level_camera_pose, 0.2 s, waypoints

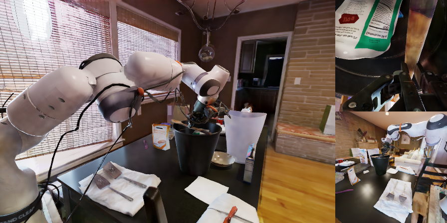R 133 269 865, -31 88 37, -80 -3 -60, 17. Camera 556, 0 21 98, 100 -1 0
R533567466469588537420497440017

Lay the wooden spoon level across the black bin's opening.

R536567465469587539421500438000
